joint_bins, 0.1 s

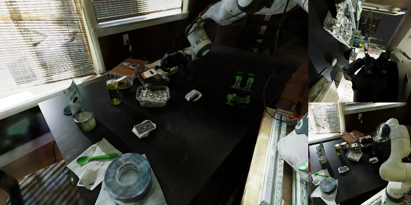R joints -38 62 4 -77 74 93 -58, 685 -158 169, 43 89 -16, -11 23 97, 3. Camera 205 496 530, 49 -63 -60, -80 -60 -3

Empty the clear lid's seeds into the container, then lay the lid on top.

129 130 128 129 128 129 127 0
